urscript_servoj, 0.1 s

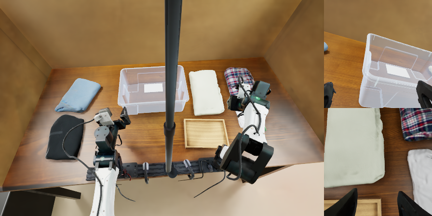R joints -33 61 44 -38 -20 -19, 266 -350 166, 63 -1 -78, -14 -99 -10, 43. L joints 0 2 0 -4 4 -18, 245 238 182, 99 -6 -8, -3 -95 32, 94. Camera -192 36 874, 54 -3 -84, -6 -100 -1
servoj([-0.5734, 1.0621, 0.7745, -0.6719, -0.3490, -0.3332]) # right
rq_move(138) # right
servoj([0.0021, 0.0271, 0.0081, -0.0667, 0.0707, -0.3062]) # left
rq_move(0) # left

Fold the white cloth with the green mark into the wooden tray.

servoj([-0.5922, 1.2794, 1.0131, -0.8254, -0.2232, -0.4142]) # right
rq_move(140) # right
